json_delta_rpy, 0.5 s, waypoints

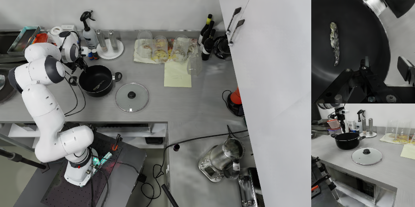R 554 320 125, -1 -3 -100, 30 95 -3, 48. Camera -99 -479 1332, 43 16 -89, 35 -94 0

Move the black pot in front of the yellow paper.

{"arm": {"position": {"x": 8.3, "y": 10.5, "z": -40.2}, "rotation": {"roll": 1.4, "pitch": -0.4, "yaw": -0.7}}}
